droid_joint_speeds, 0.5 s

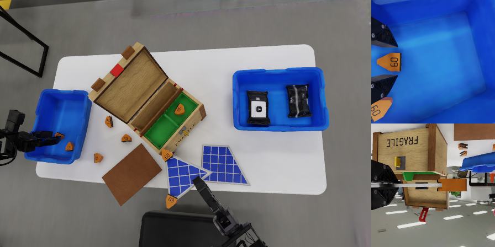R joints 39 -52 19 -120 72 3 -32, 277 -122 182, 77 64 1, -3 2 100, 5. L joints 77 115 28 -71 91 13 -19, 422 541 36, 33 -11 -94, -34 -94 -1, 45. Camera 296 -199 855, 23 18 -96, 6 -98 -17

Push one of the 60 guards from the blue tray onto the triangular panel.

[0.00, 0.00, 0.00, 0.00, 0.00, 0.00, 0.00, 1.00, 0.10, 0.06, 0.03, 0.08, 0.04, -0.04, -0.01, 0.56]
